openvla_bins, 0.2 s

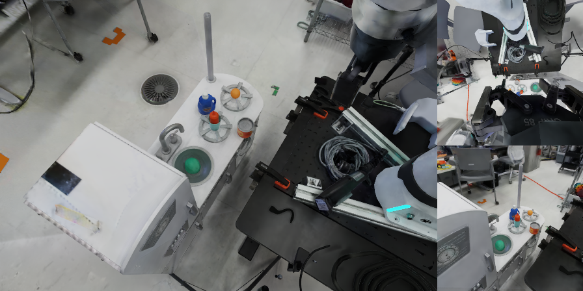R 244 -114 501, 24 29 93, -60 80 -9, 87. Camera 1062, 0 -40 -92

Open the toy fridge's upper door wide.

108 141 132 124 119 109 252
